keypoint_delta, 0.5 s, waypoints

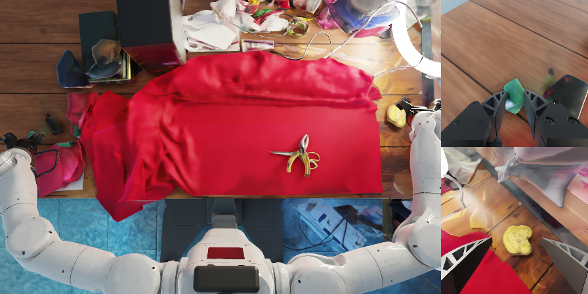R 664 1013 153, 34 87 36, 74 -1 -67, 88. L -749 1101 70, -28 85 44, 82 -3 57, 30. Camera 1123, -1 100 3, 100 1 0

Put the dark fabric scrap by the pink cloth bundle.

R324527475436504485476516526 L500500500475501482524499516
